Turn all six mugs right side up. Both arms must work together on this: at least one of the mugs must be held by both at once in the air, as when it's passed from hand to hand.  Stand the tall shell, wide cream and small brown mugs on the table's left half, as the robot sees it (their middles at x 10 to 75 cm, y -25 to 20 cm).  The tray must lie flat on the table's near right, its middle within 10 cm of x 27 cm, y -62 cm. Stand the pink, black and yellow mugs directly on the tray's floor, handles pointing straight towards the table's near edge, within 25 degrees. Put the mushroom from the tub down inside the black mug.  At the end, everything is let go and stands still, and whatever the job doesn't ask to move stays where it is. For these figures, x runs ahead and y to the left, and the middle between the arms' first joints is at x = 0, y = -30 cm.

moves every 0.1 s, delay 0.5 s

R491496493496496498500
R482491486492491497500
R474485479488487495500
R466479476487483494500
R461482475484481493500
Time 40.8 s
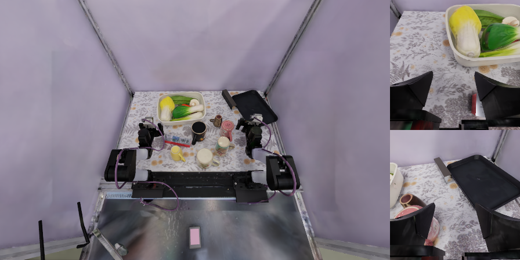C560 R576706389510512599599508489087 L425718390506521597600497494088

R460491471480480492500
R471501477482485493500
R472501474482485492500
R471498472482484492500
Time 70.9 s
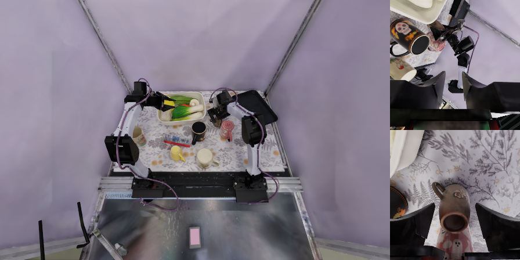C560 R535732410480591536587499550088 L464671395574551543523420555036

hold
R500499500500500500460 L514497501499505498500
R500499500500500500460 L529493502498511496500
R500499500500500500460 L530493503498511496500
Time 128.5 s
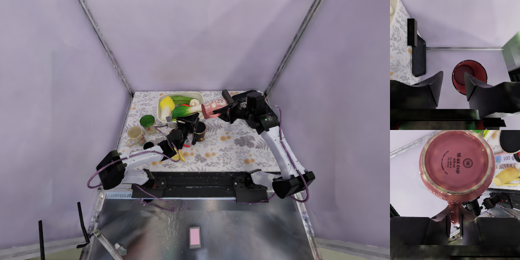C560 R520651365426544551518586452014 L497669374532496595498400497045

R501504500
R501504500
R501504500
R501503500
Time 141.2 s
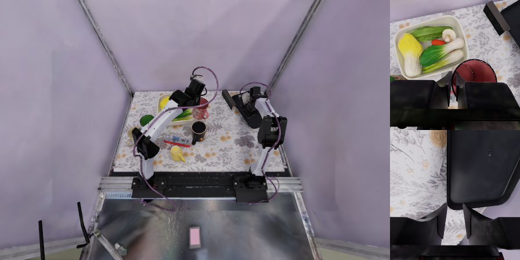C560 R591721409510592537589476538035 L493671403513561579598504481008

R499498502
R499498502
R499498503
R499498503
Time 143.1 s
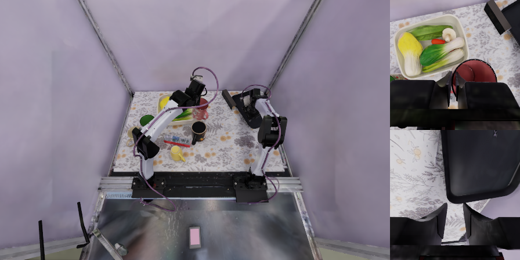C560 R593723404515594531591475533035 L492671403512561578598505481008

R501523501
R500520502
R500517500
R500517499
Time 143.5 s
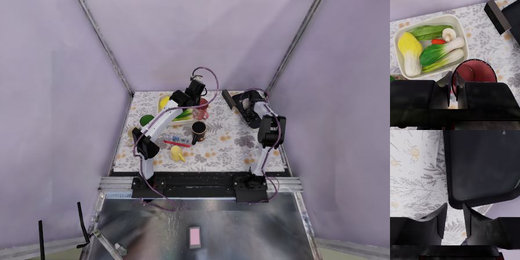C560 R593729404515594532591475533035 L492671403512561578598505481008

R500518499
R500520498
R500519498
R500516497
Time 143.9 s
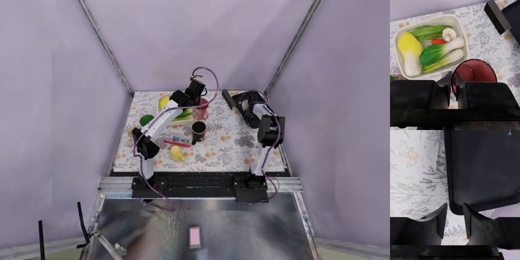C560 R593733404515593533591474532035 L492671403512561578598505481008

R500512497
R500510497
R500510497
R500510496497500500465
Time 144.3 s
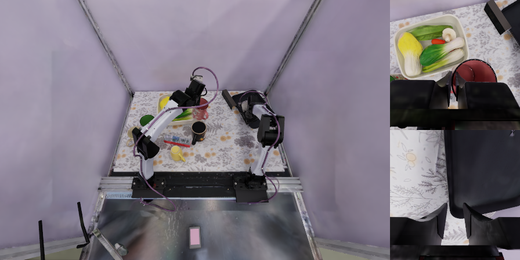C560 R593736405515593533591474532035 L492671403512561578598505481008

R500510496497500500465
R500507497498500500478
R500505497
R499505497
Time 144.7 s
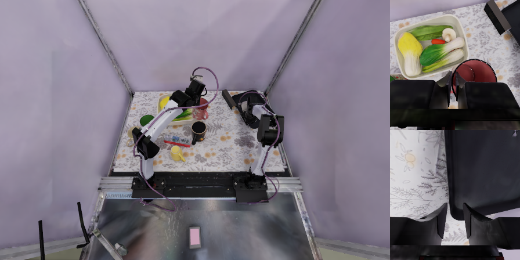C560 R593737405515593534591474532035 L492671403512561578598505481008

R499505497
R498505497
R499505497
R499504497
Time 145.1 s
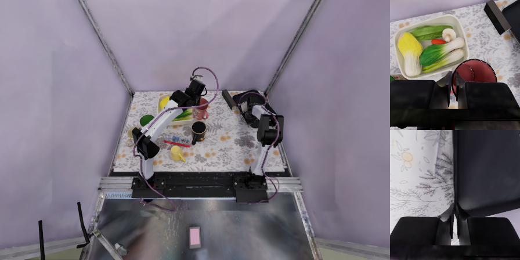C560 R594738405516593533590473533005 L493671403512561578598505481008

R499504497
R498504497
R498505497
R499504497
R499504497
R499501496500503500497
R498498496500505500497
R498498491500509500497
R497498486500513500497
R493498479500516501497
R489498471499519502497
R484497464498521503497
R480497460497522504497
R474497456497522505497
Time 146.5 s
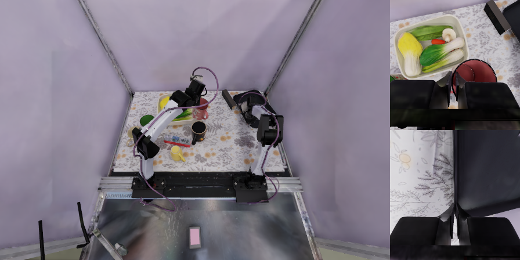C560 R594738405518592534591471530005 L492671403512561578598505481008

R470497451497522505497
R475497459497518505497
R472497459497516505497
R470497459497515504497
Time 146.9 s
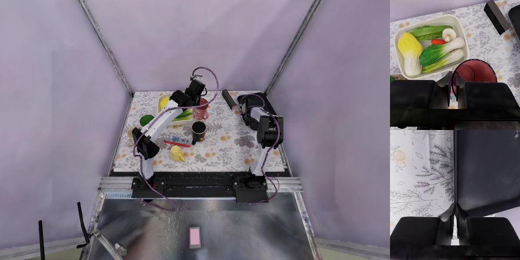C560 R593738400525591533594469516004 L492671403512561578598505481008

R471497460497513504497
R466497457496511505497
R464497458497510505497
R464497459497509505497
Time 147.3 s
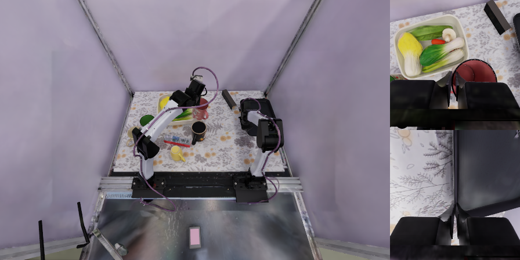C560 R586738391529591529595470500005 L492671403512561578598505481008

R461497458497508505497
R460497459497507505497
R462497461497506505497
R460497461497505505497
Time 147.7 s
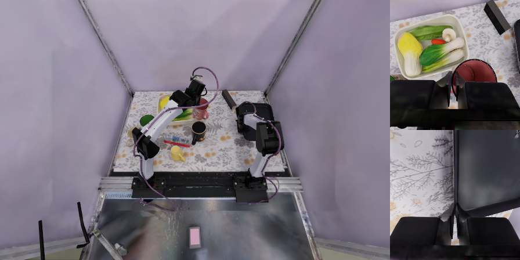C560 R579738383532591527595469491005 L492671403512561578598505481008

R459497461497504505497
R461497463498503505497
R459497462498503506497
R459497462498503506497
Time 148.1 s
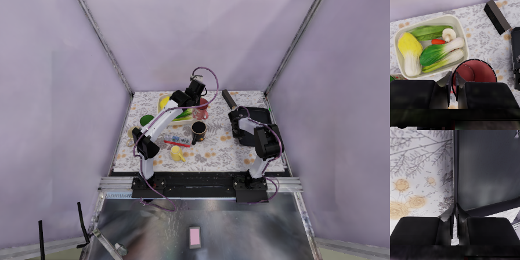C560 R571738374533591525594469488005 L492671403512561578598505481008

R460498465498503506497
R459498464497502506497
R458498464497502506497
R459498466497502507497
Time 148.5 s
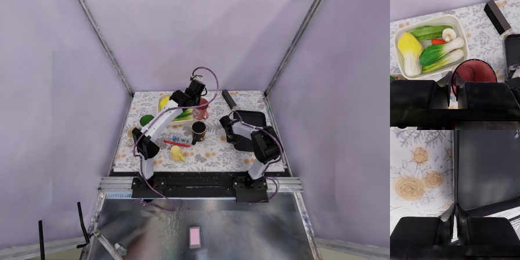C560 R559738364534591524594468488004 L492671403512561578598505481008

R457498466497501507497
R455498468497502507497
R457498471497502507497
R458498475498502507497
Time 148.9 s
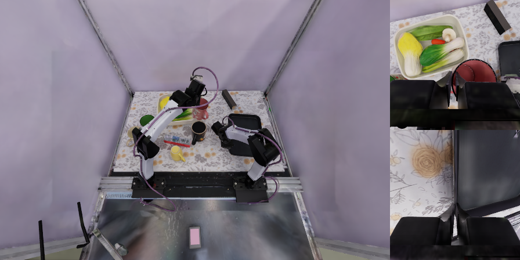C560 R551738357534591525594467489004 L492671403512561578598505481008

R461498478498503508497
R468498484498503508497
R474498490498504508497
R479498494498504508497
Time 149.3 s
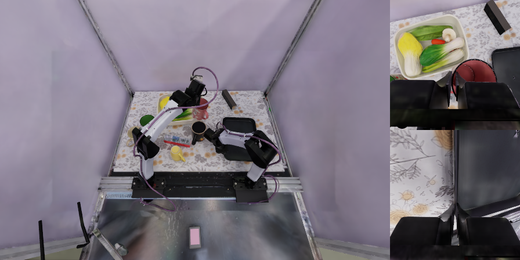C560 R542738348534591525594467493004 L492671403512561578598505481008

R480498496498503508497
R481498496498503508531
R481498496498503508531
R482497497499502508526
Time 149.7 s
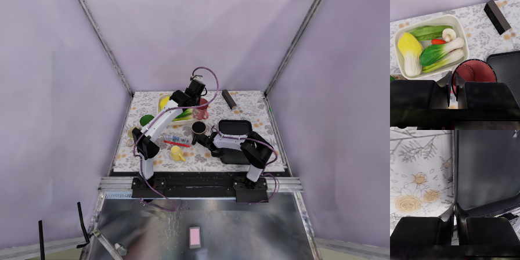C560 R535738342535590526594466494004 L492671403512561578598505481008

R487492500501500505500
R489492502501500504500
R491492503502499503500
R495493504
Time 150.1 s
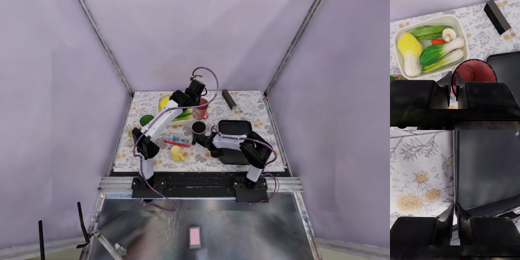C560 R533739341533591523594468493020 L492671403512561578598505481008

R500495503
R502496502
R502483502
R502471502
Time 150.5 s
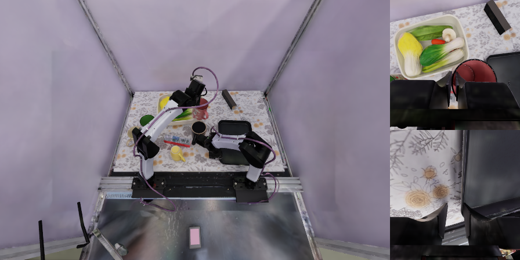C560 R530740340530593521595471492034 L492671403512561578598505481008

R503461501
R507458499
R512473495498500495500
R514487494497500494500
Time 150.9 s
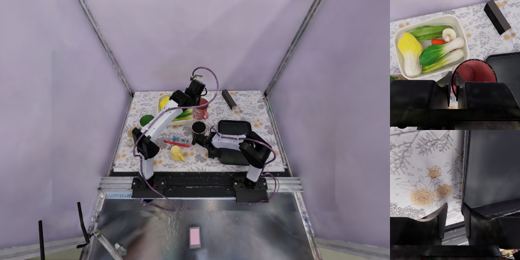C560 R528739340528594522596474491034 L492671403512561578598505481008

R514498494497500493500
R512501495497500494500
R509501497498500495500
R508502498499500496500
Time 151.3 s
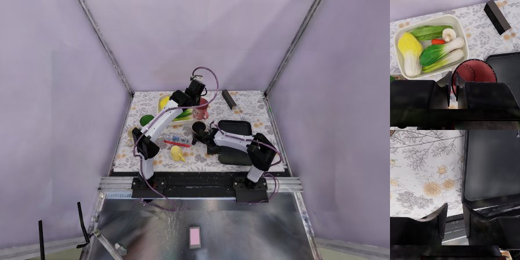C560 R525727342523594525597479491034 L492671403512561578598505481008

R506502499499500497500
R505502500
R504502501
R504502501
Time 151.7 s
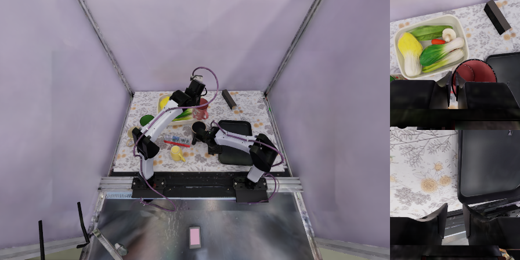C560 R527725341525594524597477491034 L492671403512561578598505481008

R503502501
R503502501
R502502501
R502502500
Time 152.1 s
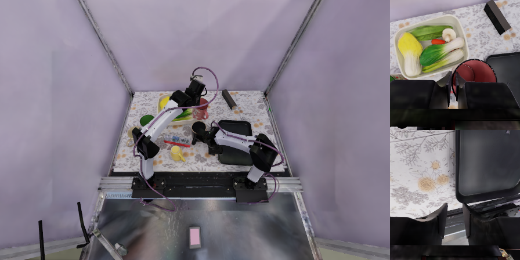C560 R528725340526594523596475491034 L492671403512561578598505481008

R501502500
hold
hold
hold
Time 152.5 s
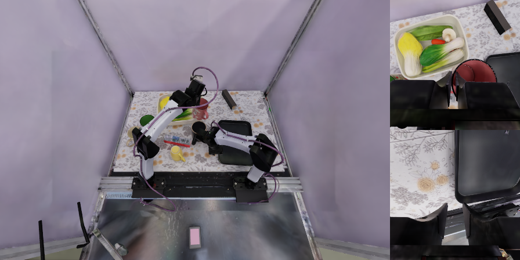C560 R528725341527594523596475491034 L492671403512561578598505481008

hold
hold
R507489506504502505513
R514478513509505511513
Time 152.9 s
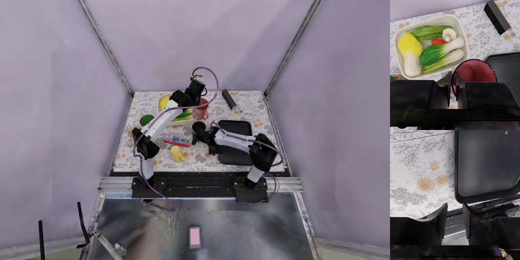C560 R528725341527593523596474491034 L492671403512561578598505481008

R518471517512507515509 L513507499500503499492
R515465520514507518500 L527514499499507498492
R509468519514505517500 L538520498499510497492
R508475517512505515500 L547524497499512497492
R509477516511505515500 L556531497498515497492
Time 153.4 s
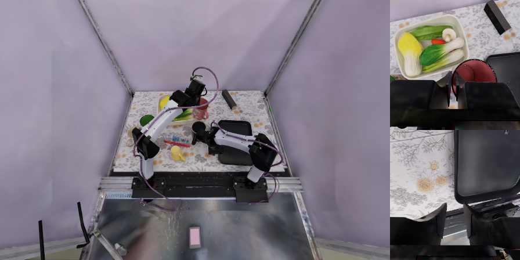C560 R529725341527593523596474491042 L492671403512561578598505481008

R508476516511505516500 L558536497497515498492
R506474517511504517500 L557540498497516498492
R504473517512503518500 L555539498497515498492
R503475516511503518500 L553536498498515498492
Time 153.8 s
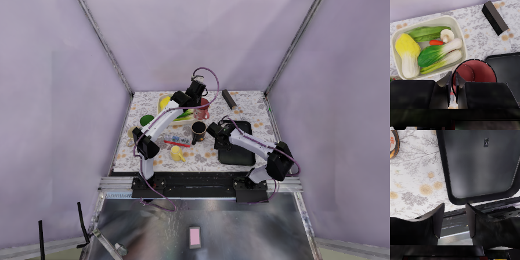C560 R536715345517593532597489480047 L495672403515560579598503479008

R503474516511503518500 L555533497498516497492
R503473517512502518500 L557532497498516496492
R502472518512502518500 L557530496499516496492
R502472518513502518500 L558527496499516495492
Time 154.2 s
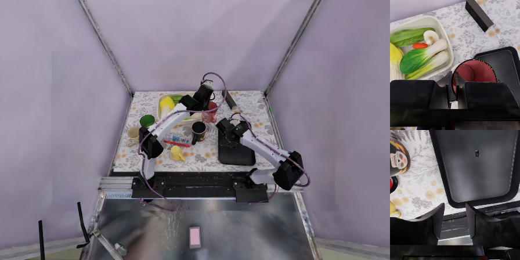C560 R542709350509591540596502472047 L509679402526560576595500468008

R501470518514501519500 L559522496500516494492
R500470519514501519500 L560515496501516493492
R501468519515501519500 L558516496501516493492
R500467521515500519500 L556520496501516493492
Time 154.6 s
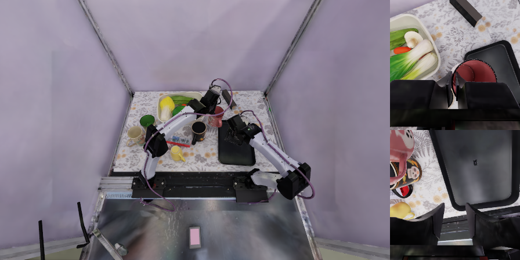C560 R547702353501588548592517466047 L521689401534561571591499458008

R500467520515500518500 L552523495500515494492
R502462523517501519500 L541529495500512495492
R504456525520501521500 L531530495500510495492
R507450527522502523500 L523519495501508495492
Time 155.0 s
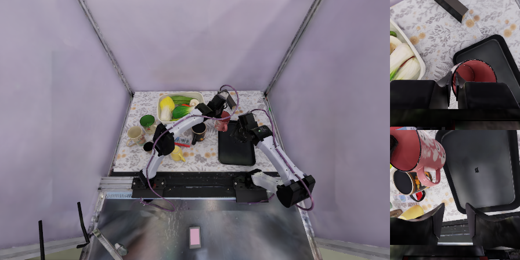C560 R552696357494582556586532462047 L533698401543562566585497448008

R507446528524502524500 L518512495501506496492
R505444528525502524500 L515505495500505497492
R505442528525502524500 L515502495500505497492
R505441528526502524500 L514504494500505497492
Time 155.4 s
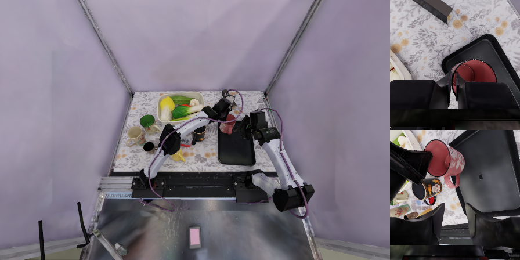C560 R557690361489576564578547458047 L544706401550561561580494441008

R507440527526502523500 L513504494499505498492
R507439526526502523500 L512504494499505498492
R507440525525501522500 L509506495499504499492
R502451519521499517500 L506505497
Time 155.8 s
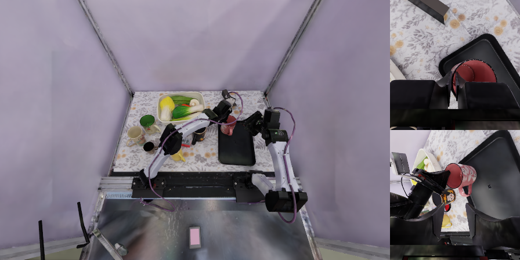C560 R565681368484563576563566458047 L545709401552560561579494439008

R501455517519498515500 L503502500
R500459514518498513500 L500498502
R502459513518499512500 L499495503
R502463511517499510500 L499495503
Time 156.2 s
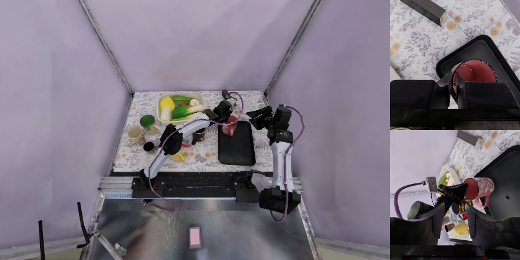C560 R571670375482546587544583465047 L548709400555559560577492437008

R500465509515498509500 L499495502
R499468507514498507500 L499495501
R499470505513498506500 L499496501
R499472504512498505500 L499496501
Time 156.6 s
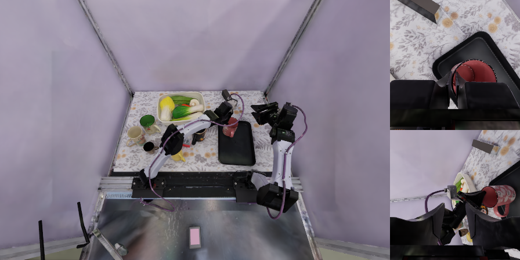C560 R574663380481533592530592473047 L549712399556560558576492435008

R499473504512497505500 L499496501
R499474504512497504500 L500496501
R497477503511497503500 L500496500
R496479501510496502500 L500496500
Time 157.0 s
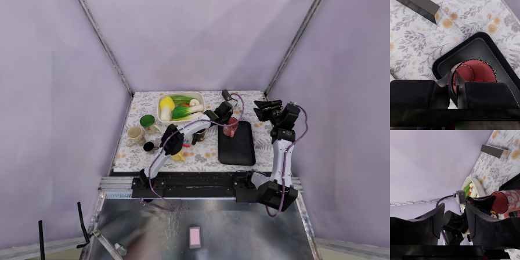C560 R576658382483525595521595478047 L549711399556559558576492435008

R494481500509496501500 L500496501
R494482499509496500500 L499496501
R494484499508496499500 L499496501
R494484499508496499500 L500497500
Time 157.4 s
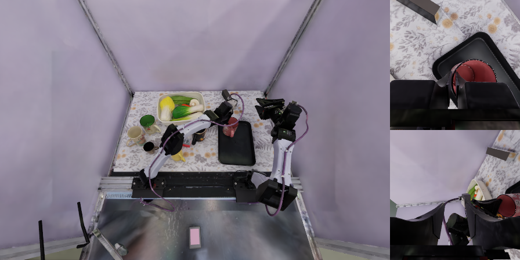C560 R578655384484521597516597482047 L549711399556559558576492435008

R494485499507496499500 L500497500
R495487499506497499500 L500497500
R497491499504498499500 L499498500
R499495499
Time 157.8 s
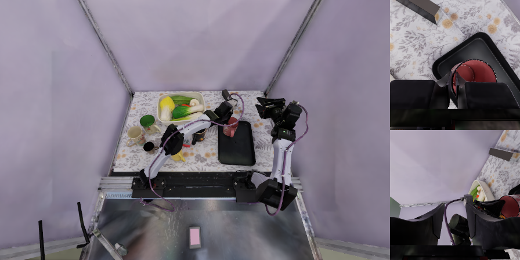C560 R578654384484519597514598483047 L549711399556559558576492435008

R500498499
hold
hold
hold
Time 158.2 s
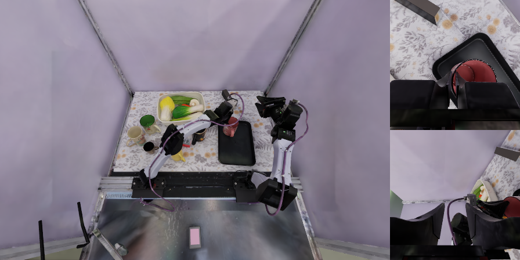C560 R577651385481514597515598489047 L549711399556559558576492435008

L498509498
L497519498
L497523498
L496523497
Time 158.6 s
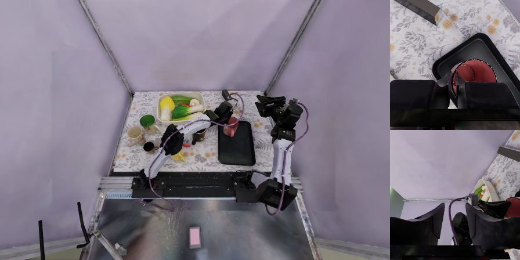C560 R577650385480512597515598491047 L549711399556559558576492435008

L495515497499500502492
L494513496498500503492
L491514495497500506492
L490514494496500507492
L490514494496500507528
L490513493496500506528
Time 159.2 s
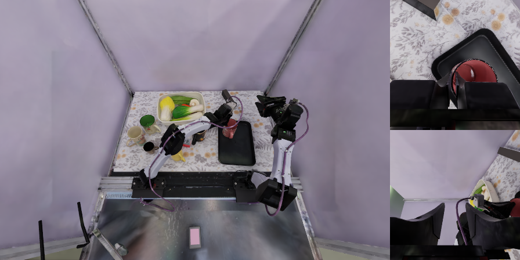C560 R577650384480512597515598491047 L549716399556559558576492435008

L490514493496500506526
L489520492495500507500
L488525492494500508500
L488529492494500509500
L488529491494500509500
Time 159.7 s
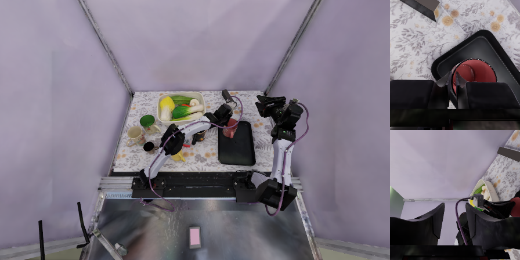C560 R577650384480512597515598491047 L549715399556558558576492435021

L489528491494500509500
L489526493495500508500
L489506493496500507500
L490484493497500505500
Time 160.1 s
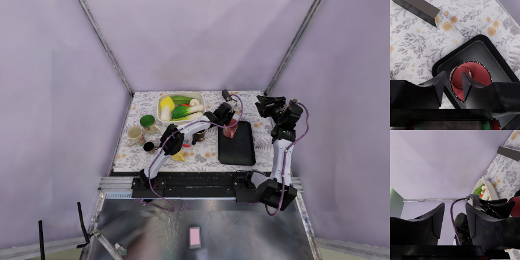C560 R577650384480513597515598490047 L550712400558556559576491435035

L487458488498500503500
L485436485
L476435481501499499500
L469438479502497498500
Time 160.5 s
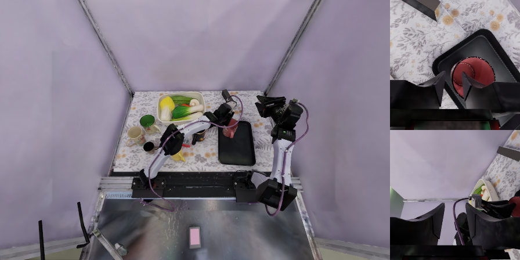C560 R577650384480513597515598490047 L548715398555561557576492435035

L469451480503496498500
L464477480501494501500
L463498482500492502500
L462510482499491503500
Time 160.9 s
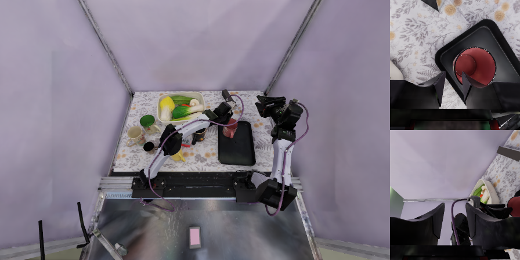C560 R577650384480513597515598490047 L543711395551567554576494436035

L463509485501491501500
L467500488503491498500
L469495490505491496500
L470495490505491495500
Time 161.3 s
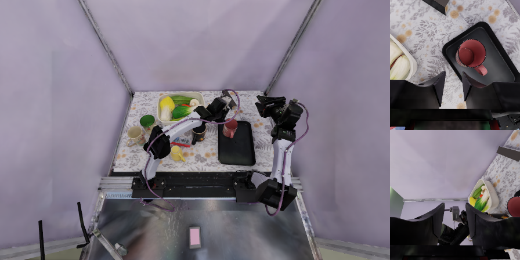C560 R577650384480513597515598490047 L532696388550565557578495438035

L469499491505490495500
L469503491505491496500
L472505492505491497500
L476505494505492497500
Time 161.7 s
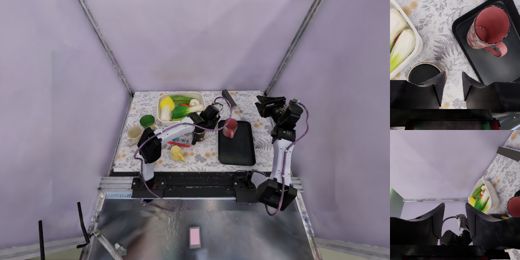C560 R577650384480513597515598490047 L518703380540572557582499443035

L481503496505493497500
L485502499505493496500
L489500500504494496500
L494498503504495496500
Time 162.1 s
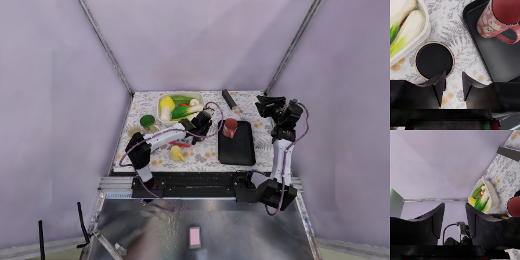C560 R577650384480513597515598490047 L507705375537571560585500448035

L496498503504495496500
L497498504504496496500
L496500503504496496500
L496499503504496496500
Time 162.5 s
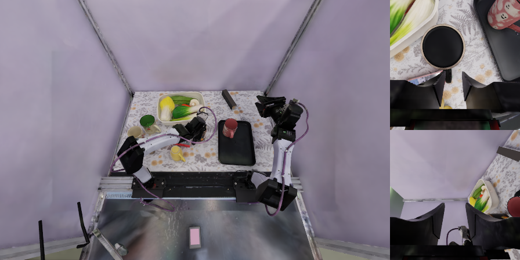C560 R577650384480513597515598490047 L498709370533571562588502452035

L497499503504496496500
L497499503504496496500
L499498504504496496500
L500496505504497497500
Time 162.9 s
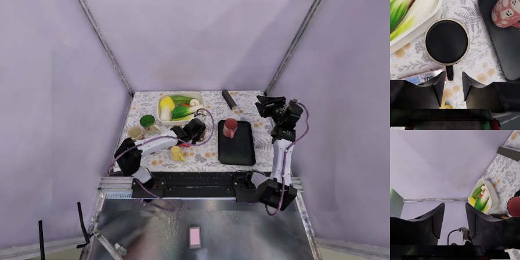C560 R577650384480513597515598490047 L496710369532570564589501454035

L503495506504497497500
L503494507504497497500
L503495506503497497500
L502496506503497497500
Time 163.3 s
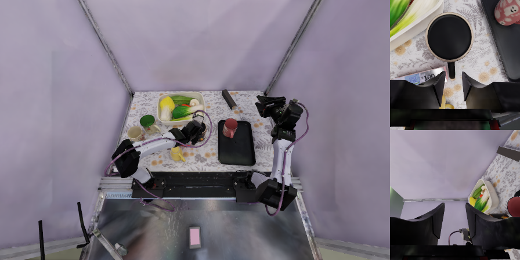C560 R577650384480513597515598490047 L493712368532570565589501455035

L502496505502498497500
L502498503
L501498502
hold
